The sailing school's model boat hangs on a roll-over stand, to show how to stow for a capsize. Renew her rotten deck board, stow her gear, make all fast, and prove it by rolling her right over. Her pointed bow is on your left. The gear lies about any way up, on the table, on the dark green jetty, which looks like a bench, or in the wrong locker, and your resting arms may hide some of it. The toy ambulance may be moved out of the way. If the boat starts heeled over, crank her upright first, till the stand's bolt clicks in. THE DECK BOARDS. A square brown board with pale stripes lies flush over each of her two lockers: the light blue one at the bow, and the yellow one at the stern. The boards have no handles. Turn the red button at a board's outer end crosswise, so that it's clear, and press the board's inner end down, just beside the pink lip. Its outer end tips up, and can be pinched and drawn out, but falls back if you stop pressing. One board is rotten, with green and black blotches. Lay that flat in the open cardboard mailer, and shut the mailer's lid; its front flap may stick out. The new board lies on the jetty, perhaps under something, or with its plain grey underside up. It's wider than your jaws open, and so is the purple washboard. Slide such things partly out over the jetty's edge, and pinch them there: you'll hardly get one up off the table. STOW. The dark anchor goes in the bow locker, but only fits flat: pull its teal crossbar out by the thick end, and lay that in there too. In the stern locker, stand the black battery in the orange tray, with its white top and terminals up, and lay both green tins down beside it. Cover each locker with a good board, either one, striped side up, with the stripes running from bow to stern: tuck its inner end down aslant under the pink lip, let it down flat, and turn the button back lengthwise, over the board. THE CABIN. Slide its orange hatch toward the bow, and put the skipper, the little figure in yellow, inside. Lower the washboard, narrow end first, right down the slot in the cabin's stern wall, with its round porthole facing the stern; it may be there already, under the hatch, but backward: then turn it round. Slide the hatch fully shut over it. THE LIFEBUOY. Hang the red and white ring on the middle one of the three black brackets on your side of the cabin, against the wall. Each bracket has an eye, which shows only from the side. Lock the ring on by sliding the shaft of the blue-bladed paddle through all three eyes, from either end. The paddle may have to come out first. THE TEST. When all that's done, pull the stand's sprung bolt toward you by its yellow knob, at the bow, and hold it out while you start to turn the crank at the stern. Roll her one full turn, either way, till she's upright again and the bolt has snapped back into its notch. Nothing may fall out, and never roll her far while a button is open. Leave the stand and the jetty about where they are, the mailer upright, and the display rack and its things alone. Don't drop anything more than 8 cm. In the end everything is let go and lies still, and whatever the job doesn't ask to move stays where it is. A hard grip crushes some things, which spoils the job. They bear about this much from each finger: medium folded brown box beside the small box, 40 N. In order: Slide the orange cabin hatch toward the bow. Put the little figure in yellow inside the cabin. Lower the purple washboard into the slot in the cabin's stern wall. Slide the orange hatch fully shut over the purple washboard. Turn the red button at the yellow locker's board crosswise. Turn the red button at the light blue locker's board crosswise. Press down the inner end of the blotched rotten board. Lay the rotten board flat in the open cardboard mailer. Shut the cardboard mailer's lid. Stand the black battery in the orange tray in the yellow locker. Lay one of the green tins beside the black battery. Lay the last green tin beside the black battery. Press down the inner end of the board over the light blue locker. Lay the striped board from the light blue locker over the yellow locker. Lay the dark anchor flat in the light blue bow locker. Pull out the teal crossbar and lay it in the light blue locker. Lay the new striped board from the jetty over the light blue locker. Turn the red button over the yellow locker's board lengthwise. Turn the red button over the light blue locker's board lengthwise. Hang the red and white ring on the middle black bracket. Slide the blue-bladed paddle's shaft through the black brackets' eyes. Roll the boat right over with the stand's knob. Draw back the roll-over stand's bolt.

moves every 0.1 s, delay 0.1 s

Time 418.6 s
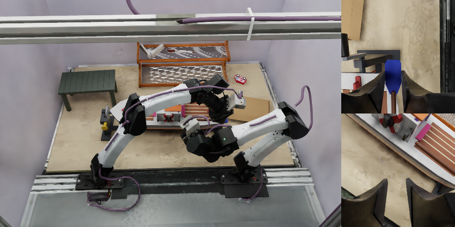C549 R516746442452531582579474555032 L557743461566574508498513401025

L501506500
L501507500
L501507500
L501507500
L501507500
L501507500
L501507500
L501507500
L501506500
L501506500
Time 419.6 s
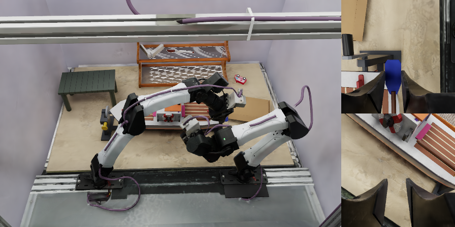C549 R516746442452531582579474555032 L557742461567574509498514401025

L500503500
hold
L500496500
L500496500
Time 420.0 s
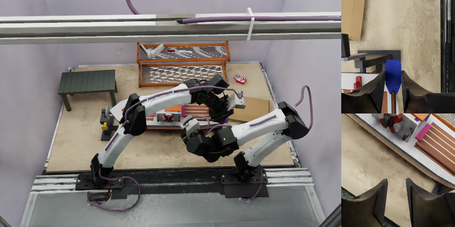C549 R516746442452531582579474555032 L557744461566575508498513401025

L500497500
hold
hold
hold
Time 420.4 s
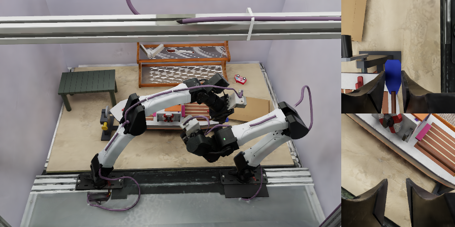C549 R516746442453531582579474555032 L558743461566574509498513401025

R500505496504498495500
R500511493508495490500
R501516490512492485500
R501518489513491483500
R500509493510494489500
R498506494510495491500
